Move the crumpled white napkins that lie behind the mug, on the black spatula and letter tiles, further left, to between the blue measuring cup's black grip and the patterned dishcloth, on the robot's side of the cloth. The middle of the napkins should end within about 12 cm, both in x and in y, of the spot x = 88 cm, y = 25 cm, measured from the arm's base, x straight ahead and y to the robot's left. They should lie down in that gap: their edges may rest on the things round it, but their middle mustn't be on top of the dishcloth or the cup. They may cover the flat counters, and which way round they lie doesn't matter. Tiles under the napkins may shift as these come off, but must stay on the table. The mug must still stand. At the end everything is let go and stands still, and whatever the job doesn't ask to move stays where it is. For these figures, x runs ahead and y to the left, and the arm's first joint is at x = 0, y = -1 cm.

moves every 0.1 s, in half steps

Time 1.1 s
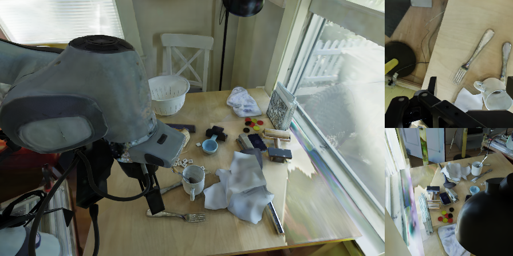C544 R475611306503600496459505591089e367501274

R517508511500502497500
R534514522503502494500
R564528541506504489500
R585538556507508484500
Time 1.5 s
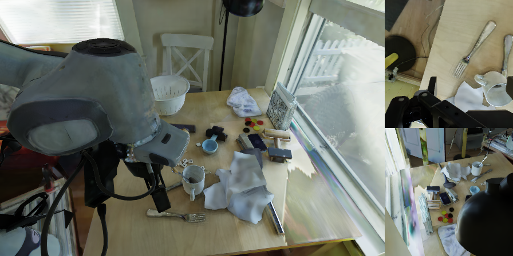C544 R479613309508600498459505591089e371500276

R605548573510512479500
R618554583511514474500
R627558588514516472500
R631558587515516470500
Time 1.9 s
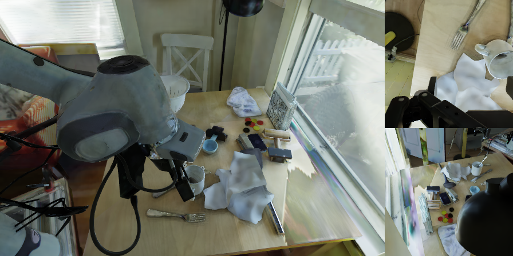C544 R495620319523597504466504594089e385499282

R632560585515516467500
R635562582514516466500
R634570578514516469500
R634574573514516472500
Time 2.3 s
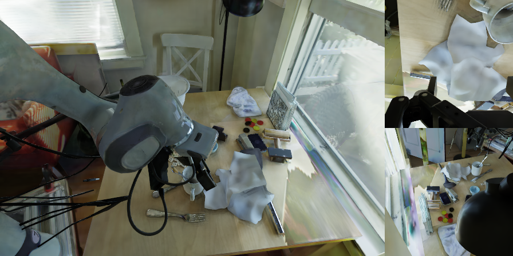C544 R512628332541591508473503596089e403501290

R602558550511512480500
R596560539510508484500
R594560539507508484500
R582556536504506487500
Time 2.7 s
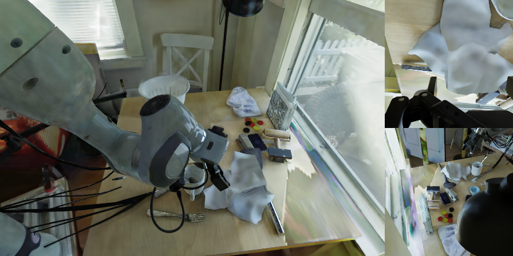C544 R524637337548587511478500598089e419507297

R571556531503502491500
R553540524
R538522512
R525506505
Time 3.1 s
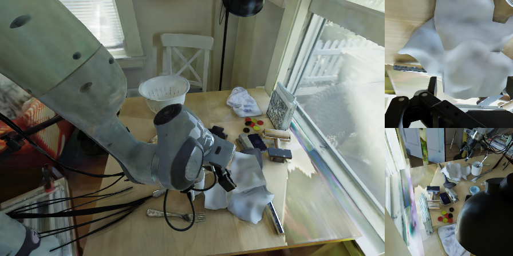C544 R529643340550586511479499598089e426513304

R518496504
R514494503
R511494503
R510498501
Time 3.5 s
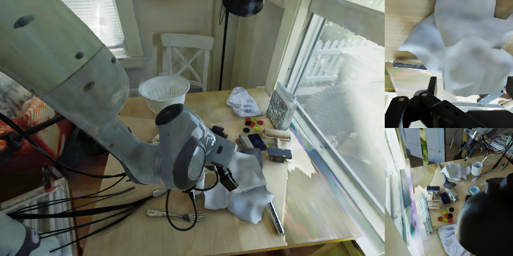C544 R531643340551585511479499598089e427513305

R507500501
R504502501
hold
hold
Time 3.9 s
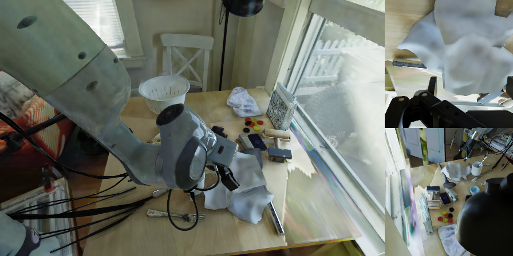C544 R532643340551585511479500598089e427514305

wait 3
R508512500499502501500
R518524498
R531542497
R542556497497504503500
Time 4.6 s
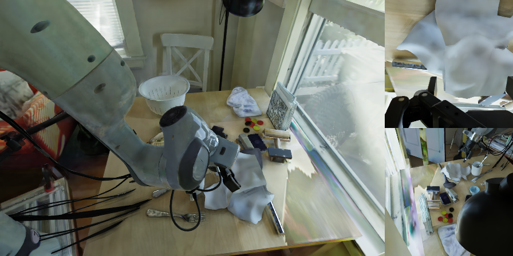C544 R533646340551586510479501598089e430516307

R552570498
R559580502500506503500
R558582507
R557580511
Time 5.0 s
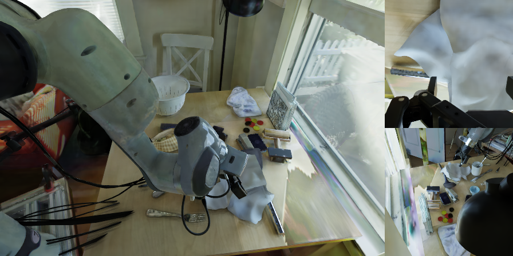C544 R540656339550586508481503598089e437524311

R548570511
R544560510
R537544508504500501460
R530532507504500501460
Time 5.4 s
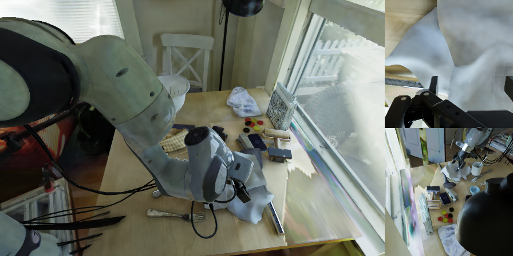C544 R545665340550586508481502598081e443531314

R521518504503502500460
R514508503503500500460
R509502503503500500460
R506500503503500500460
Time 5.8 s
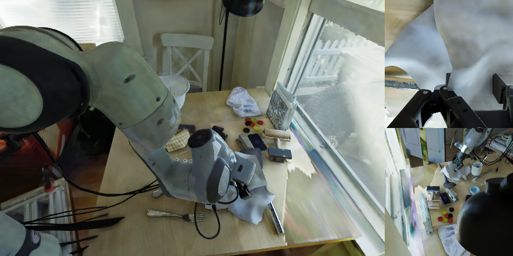C544 R547666341550586508481502598052e445534314

R504500501501502501460
R503500500501502501460
R503494500501500501460
R501490499501498501460
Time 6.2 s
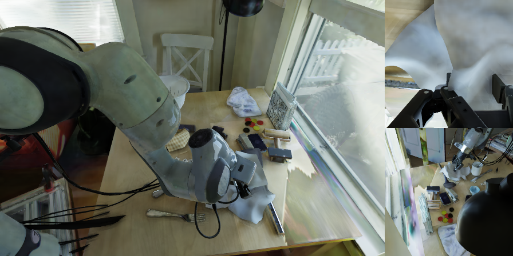C544 R547666341550586509481501598051e445534313

R501478496
R500466494
R500446494
R497428494
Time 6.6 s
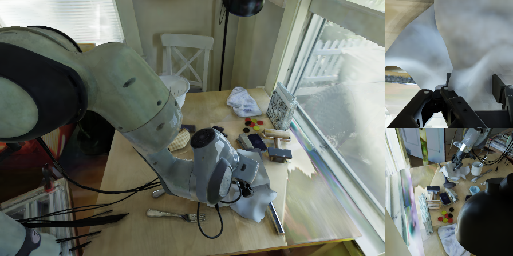C544 R549663342550586511481499598051e446532310

R496404496494500503490
R494386497494502503490
R493378499494500503490
R490378501493500504490
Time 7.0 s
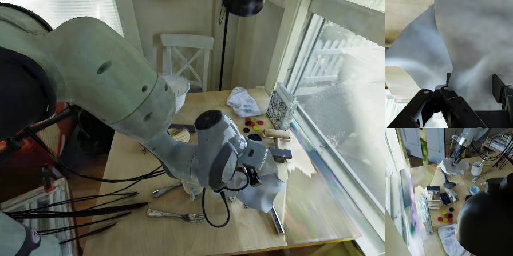C544 R553648344551585511481499598051e442525303

R486398500493500504490
R483416500494500506490
R477450495494498506490
R474476489494498506490
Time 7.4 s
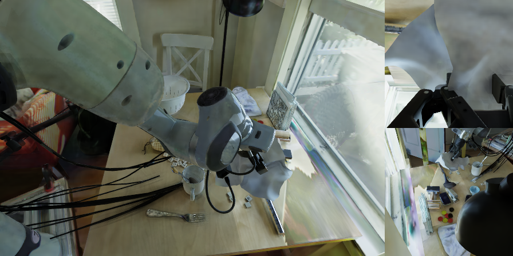C544 R555636346552585511482499598051e437520299

R474492486494498506490
R474500486494500506490
R476498487494500506490
R477496489494500506490
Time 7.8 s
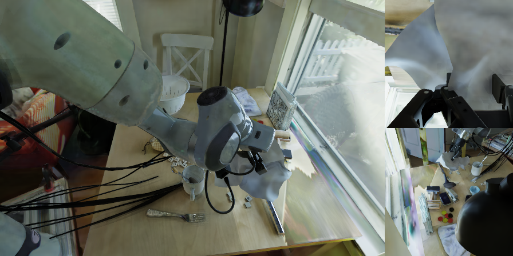C544 R553636345550586510481500598051e437519298

R480494489
R486492492
R491494494
R496498496
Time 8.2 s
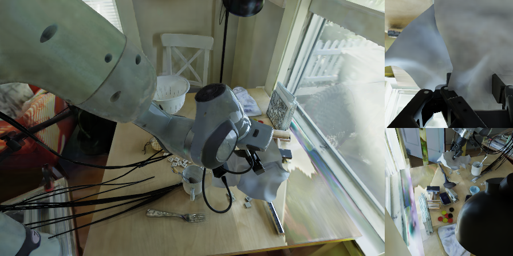C544 R551635344549587508481501598051e435517298

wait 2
R504502501
R506502503
R504502504
R506502503
R504502501
R504502501
R504502501
R504502501
R504502501
R504502501
R504502501
R504502501
R504502501
R502500521501498499490
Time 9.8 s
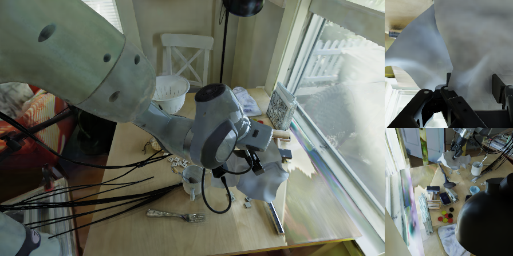C544 R551635344549587508481501598051e435517298

R497500540
R491500567501494499490
R487500588500492497490
R482500609500490500490
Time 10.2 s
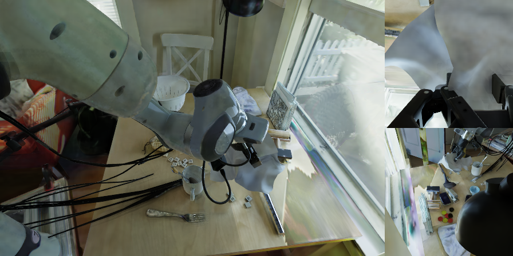C544 R550635353549586511477501597051e435518301

R481500622500488500490
R481500633500486500490
R480502640500486500490
R481502644500484500490
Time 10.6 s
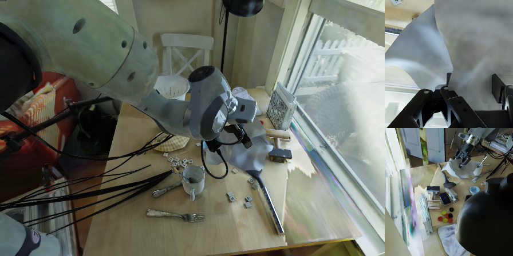C544 R546635370548586516468500595051e436520306

R481504647500482500490
R484504647500480497490
R484504647499478499490
R486504646499476499490
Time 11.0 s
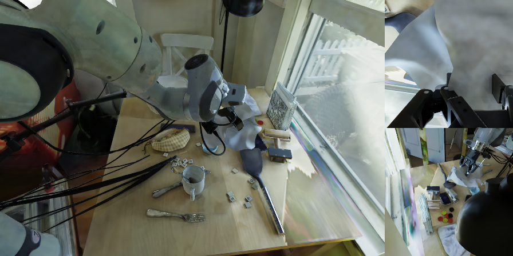C544 R542635393546586522458499591051e438525312

R486504649499476499490
R487504650499476499490
R487506650499476499490
R487506653499478499490
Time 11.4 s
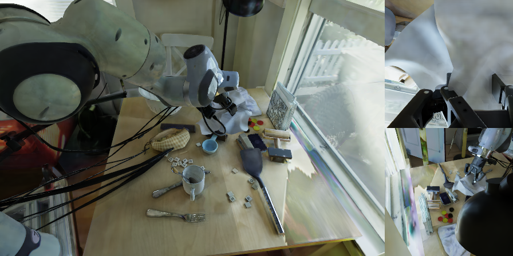C544 R538635417543586529446499584051e441533320

R487506656499478499490
R488508657500480497490
R487510658500482497490
R490530653500488497490
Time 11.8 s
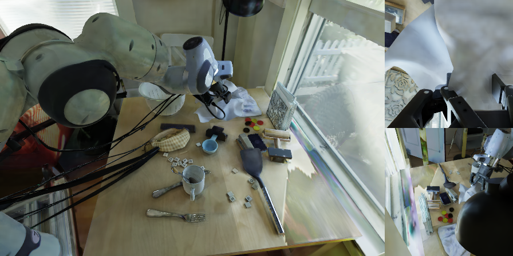C544 R534635439540586533438499578051e442544329

R490550650497492497490
R495580627
R501604605
R509612571
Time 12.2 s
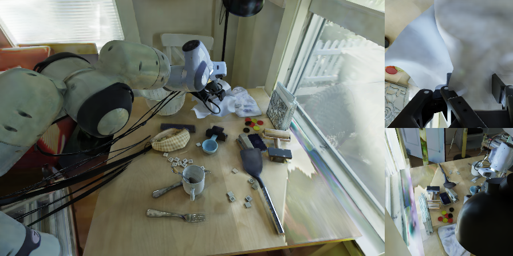C544 R531647455537587533436498577051e442562340

R514610545501500493490
R516590530500500492490
R513570524500500492490
R509544525500498492490
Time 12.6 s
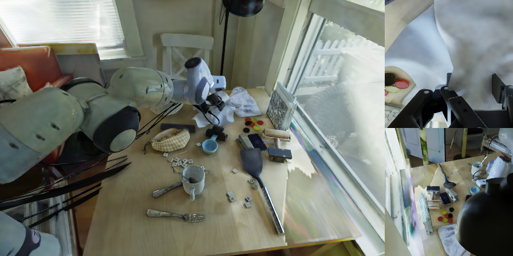C544 R532663457537587533437498577051e442578343

R504528524501498493490
R500512523501498493490
R496504518499498493490
R493500518499498493490
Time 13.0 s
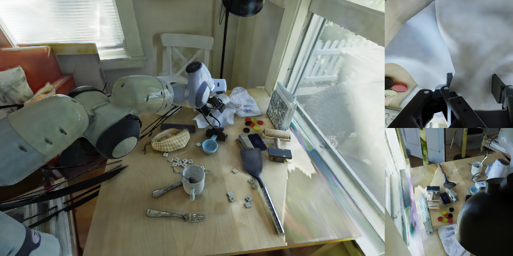C544 R534665458538586534437498577051e441584344

R492498517497498494490
R492500514497498494490
R492500514497498494490
R492500511
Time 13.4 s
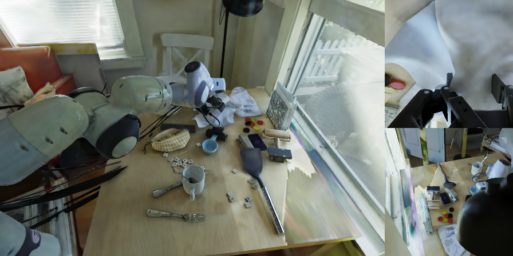C544 R533665459540585534436499577050e440585345

R493502507
R496504501
hold
R504498496
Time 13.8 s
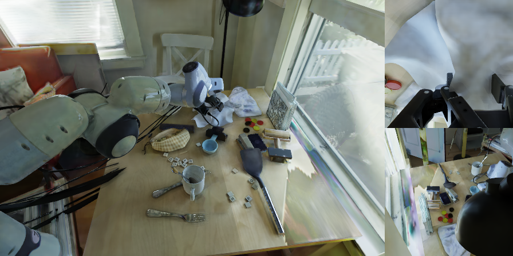C544 R532666460540585534435500576050e439586346

R504496496
R503494497
R501496499
R501496499
R501496499
hold
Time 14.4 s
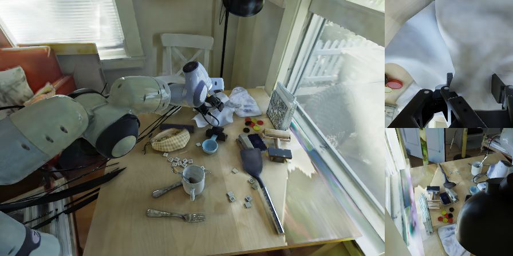C544 R532666460540585533436500576050e439586346

hold
hold
R500496497500500500539
R497496497500500500539
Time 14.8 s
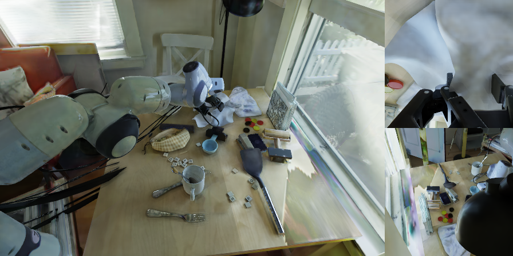C544 R533666460540585533436500577050e439586345

R496492496500500500539
R493492496500500500530
R489482492499498501521
R484472487500498500512
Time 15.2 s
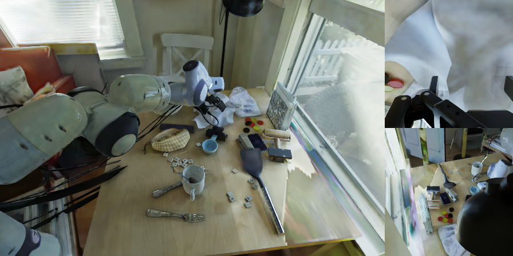C544 R532664460540585533436500577087e439583345

R477452480
R470436473
R460418461
R452406452
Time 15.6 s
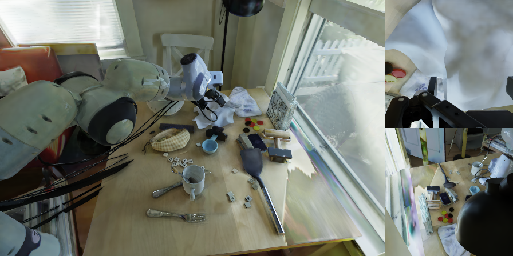C544 R530655459540585534437499577089e440570344

R447406448
R444410445
R447428448
R453444454
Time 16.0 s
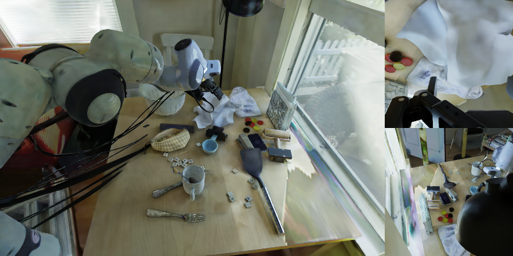C544 R526642455540585534437499578089e439554340

R463468464
R472486475
R480498483
R484502490
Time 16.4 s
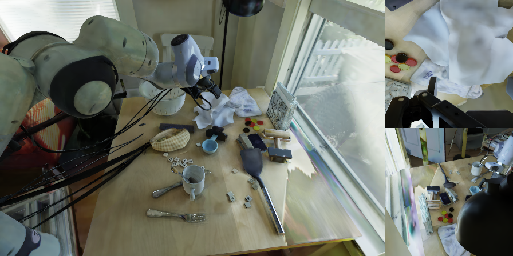C544 R523638451539586532437500578089e437546337

R489502494
R490500496
R494498497
R496496499
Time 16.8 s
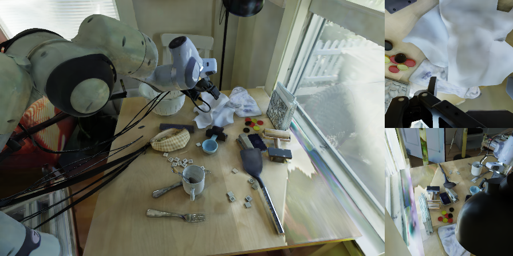C544 R522638450540585534436500577089e437545337

hold
hold
hold
R503502503
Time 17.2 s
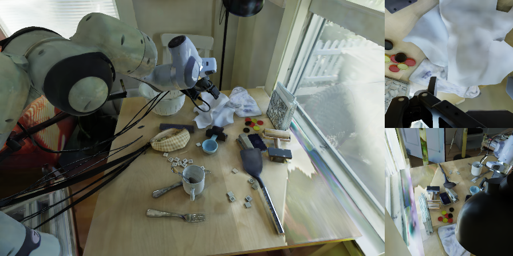C544 R521638450540585534436500577089e437544336

R503502503
R503502503
R503502503
R503502503
R503502503
R503502503
R503502503
R503502503
R503502503
R503502503
R503502503
R501502504
R501502504
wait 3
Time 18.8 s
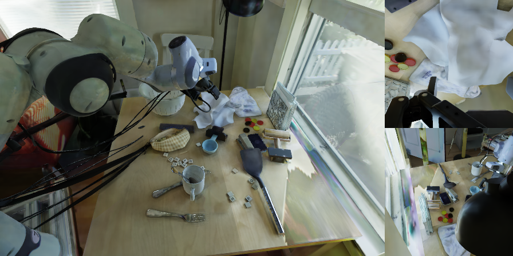C544 R522638450540585534436500577089e437545337

hold
hold
hold
hold
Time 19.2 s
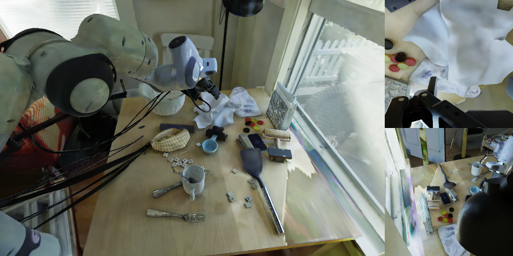C544 R522638451540585534436500577089e437545337

hold
hold
hold
hold
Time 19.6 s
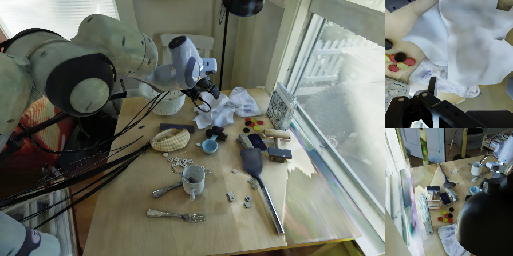C544 R522638451540585534436500577089e437545337

hold
hold
hold
hold
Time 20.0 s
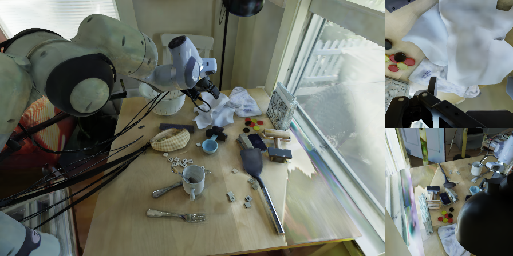C544 R522638451540585534436500577089e437545337

done
